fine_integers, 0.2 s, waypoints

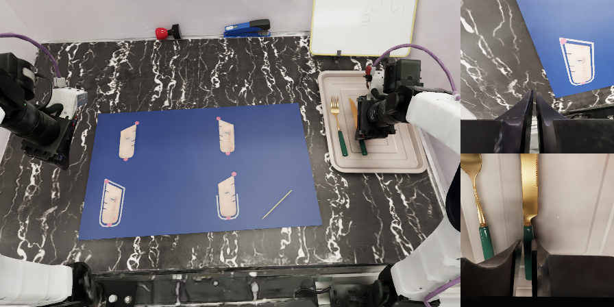R 401 -336 21, 43 0 -90, 0 -100 0, 12. L 267 369 120, 15 -5 -99, -26 -97 1, 0. Camera 2 -1 702, 44 2 -90, 2 -100 -1
40115,-33588,2145,30626,70,6856,1197,26667,36896,11980,30794,-4010,2492,0

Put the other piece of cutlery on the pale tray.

40166,-33553,2151,30678,216,6898,0,26609,36844,11888,30799,-3973,2442,0
